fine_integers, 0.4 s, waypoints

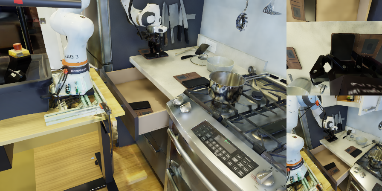R 558 205 58, 4 -4 -100, 1 100 -4, 78. Camera -135 -1142 638, 35 78 -52, 91 -41 0
55768,20455,5843,110,31006,-605,7788

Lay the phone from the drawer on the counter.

62406,21793,5384,-154,31179,-334,6195
